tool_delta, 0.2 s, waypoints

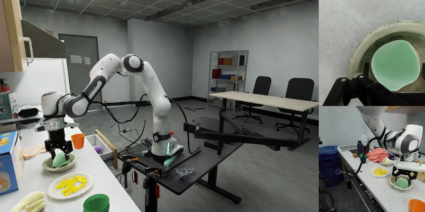R -511 474 866, 4 100 -1, 97 -4 -23, 79. Camera 707, 0 22 98, 100 0 0

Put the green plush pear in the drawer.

R501497509505500502501
